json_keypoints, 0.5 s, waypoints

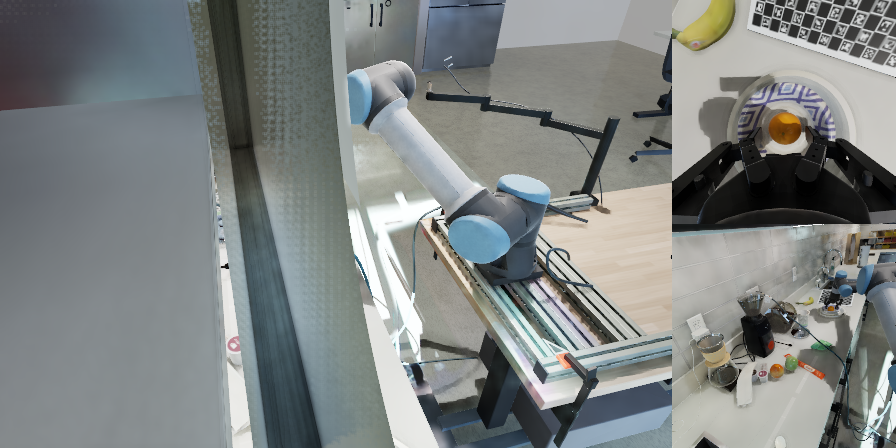R 585 -699 45, 23 -20 -95, -88 -46 -11, 66. Camera 631 762 774, -19 -79 -58, -97 24 0
{"arm": {"points": [558.2, -675.4, 159.9, 623.2, -679.4, 50.3, 547.4, -719.4, 40.7]}}

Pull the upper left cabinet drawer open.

{"arm": {"points": [549.6, -668.1, 198.2, 614.4, -672.5, 88.6, 539.3, -712.3, 79.2]}}
